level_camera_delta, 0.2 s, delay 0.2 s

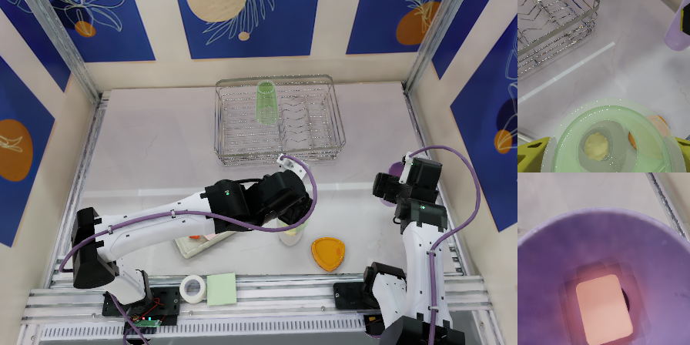R 356 804 424, 20 73 66, 96 0 -28, 80. L 68 715 356, 49 69 54, 80 -10 -59, 66. Camera 968, -2 86 50, 100 2 0

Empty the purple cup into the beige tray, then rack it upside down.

R500498503502499500459 L499497501501499500460
